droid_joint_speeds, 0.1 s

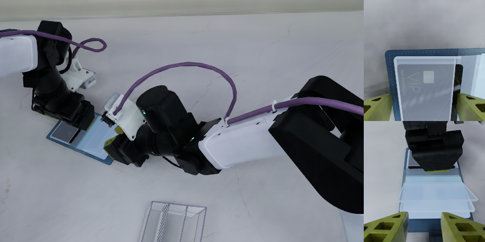R joints 49 117 62 23 -11 -7, 327 120 56, 40 75 -53, 88 -47 1, 32. L joints -9 120 85 -48 4 18, 406 229 13, 9 -7 -99, -45 -89 2, 64. Camera -98 -5 710, 58 -2 -82, -3 -100 0

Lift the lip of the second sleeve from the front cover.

[0.01, 0.10, 0.09, 0.00, 0.01, 0.01, 0.67, 0.00, 0.00, 0.00, 0.00, 0.00, 0.00, 0.35]
